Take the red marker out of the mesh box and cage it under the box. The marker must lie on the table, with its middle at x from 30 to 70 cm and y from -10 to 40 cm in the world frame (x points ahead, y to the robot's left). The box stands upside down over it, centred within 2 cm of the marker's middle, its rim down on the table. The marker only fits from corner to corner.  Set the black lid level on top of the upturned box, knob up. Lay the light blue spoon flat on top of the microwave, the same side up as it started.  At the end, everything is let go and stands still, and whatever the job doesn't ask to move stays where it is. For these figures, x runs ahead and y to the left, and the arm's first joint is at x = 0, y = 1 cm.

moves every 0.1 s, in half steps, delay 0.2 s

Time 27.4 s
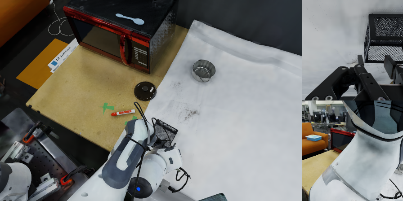C563 R522712306533576556414499552039e443585223

R498498496
R496498494
R496498496
R496496498
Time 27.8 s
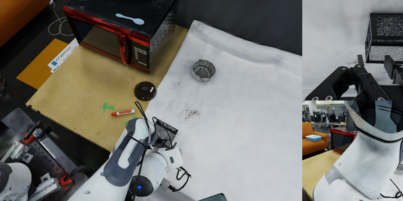C563 R522712306533576555415500552039e444586225

R496496498
R496496498
R496496498
R496496498
R500504504
R504510510
R512528522
R522544534
R529556544
R535564548
R533560544
R530554534
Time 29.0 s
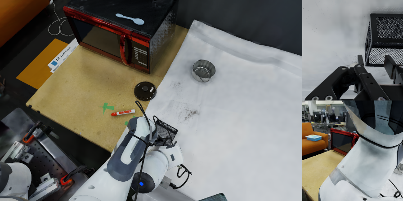C563 R524717311532577555414500551039e446590228

R526538522
R520526512
R516518506
R512514504
